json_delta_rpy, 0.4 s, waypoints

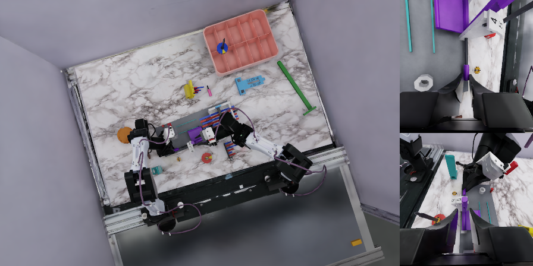R 264 47 120, -8 97 -24, 99 10 5, 28. L 263 174 34, -28 -75 -61, -87 -8 49, 12. Camera 228 49 1462, 5 -1 -100, -29 -96 0

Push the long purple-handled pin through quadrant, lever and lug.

{"right": {"position": {"x": -2.6, "y": -3.6, "z": -2.6}, "rotation": {"roll": 0.2, "pitch": 0.3, "yaw": 0.0}}, "left": {"position": {"x": 0.5, "y": 0.8, "z": -0.4}, "rotation": {"roll": 0.3, "pitch": 0.2, "yaw": -0.4}, "grip": 0.00}}
